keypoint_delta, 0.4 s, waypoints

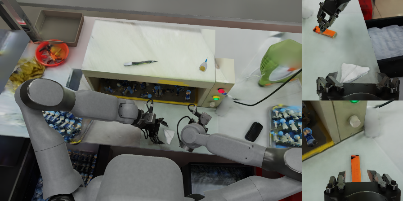R 259 1084 325, 29 86 41, 82 0 -57, 50. L 88 1090 269, 61 78 -14, -22 0 -97, 87. Camera 1124, 1 92 39, 100 -1 0

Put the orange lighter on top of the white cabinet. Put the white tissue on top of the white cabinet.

R509528514505499497497499501 L520526495500500496502500504
